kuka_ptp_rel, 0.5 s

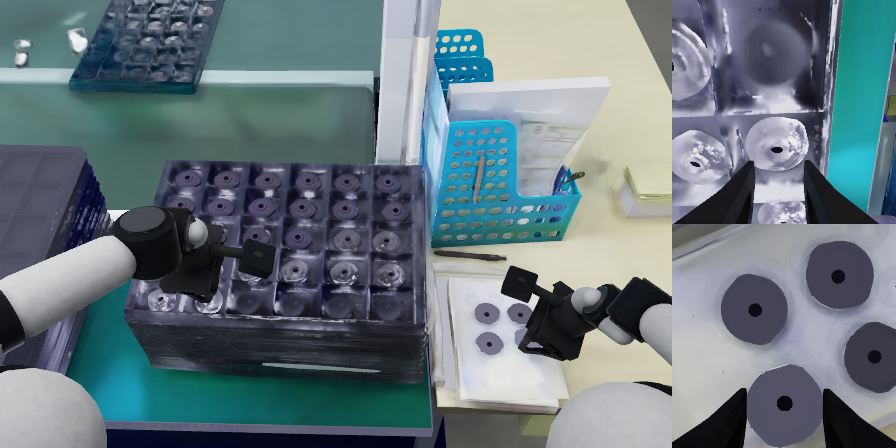R joints -31 52 -48 -75 13 13 -45, 463 -285 67, 17 38 -91, 91 -41 0, 39. L joints -38 53 -51 -111 -24 39 -70, 457 199 184, 8 -3 -100, -100 5 -8, 26. Camera -46 -13 949, 63 3 -77, 4 -100 -1

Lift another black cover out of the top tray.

R: PTP_REL {A1 -0.04, A2 0.09, A3 -0.08, A4 -0.01, A5 0.08, A6 -0.03, A7 0.02}
R: GRIP(34.1)
L: PTP_REL {A1 0.15, A2 0.10, A3 0.20, A4 -0.12, A5 -0.11, A6 -0.06, A7 -0.07}
L: GRIP(27.2)
